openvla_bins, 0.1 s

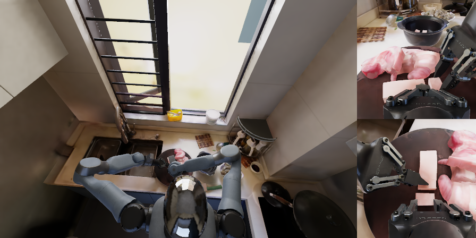R -53 420 1169, -12 35 93, 95 -23 21, 31. L -65 391 1188, 80 32 51, 10 76 -64, 0. Camera 1433, 2 -64 -76

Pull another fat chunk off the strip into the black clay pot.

128 125 123 128 128 128 72 128 128 128 128 128 128 0
